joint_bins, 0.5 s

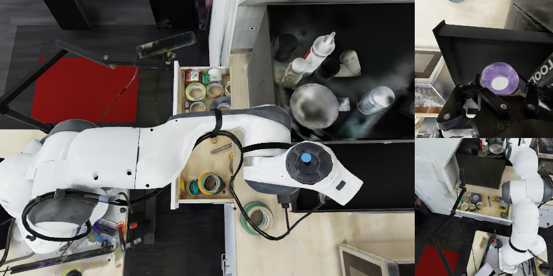R joints 33 31 -34 -79 20 134 -8, 809 93 394, 48 3 -88, -7 100 0, 73. Camera 481 37 1091, 0 22 -97, 100 -1 0

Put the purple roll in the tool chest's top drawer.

111 156 137 163 136 121 128 102
